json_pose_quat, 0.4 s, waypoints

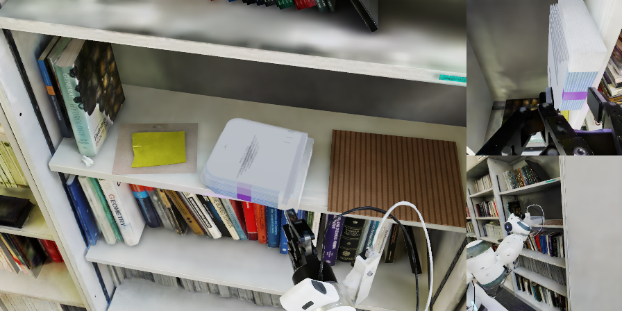R 617 -48 498, 94 34 -3, -2 -1 -100, 39. Camera -5 -4 1354, 68 7 -73, 9 -100 -1
{"arm": {"position": [0.617, -0.048, 0.498], "rotation": [0.571, -0.586, 0.412, -0.402], "gripper": 0.039}}

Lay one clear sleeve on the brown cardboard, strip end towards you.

{"arm": {"position": [0.641, -0.043, 0.509], "rotation": [0.581, -0.579, 0.407, -0.402], "gripper": 0.034}}
